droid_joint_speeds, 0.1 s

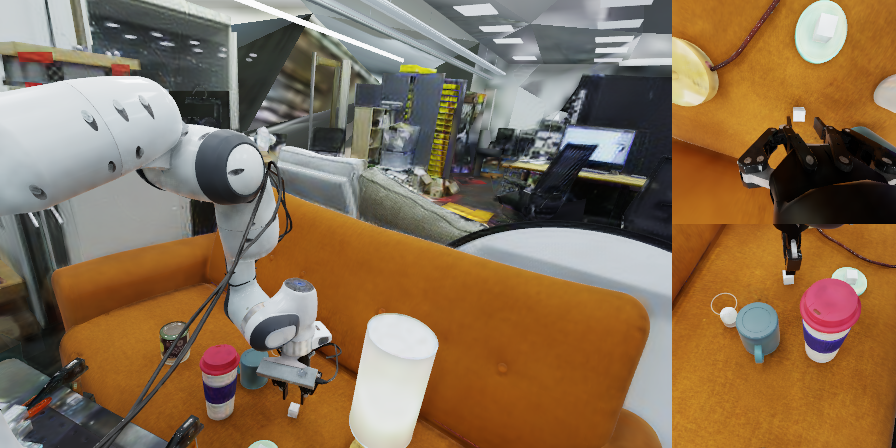R joints -8 74 -2 -98 21 173 -39, 535 -121 56, 1 0 -100, -16 99 0, 45. Camera -60 -426 791, 88 34 -34, 38 -92 8

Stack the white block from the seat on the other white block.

[0.00, 0.00, 0.00, 0.00, 0.01, 0.02, 0.00, 0.48]
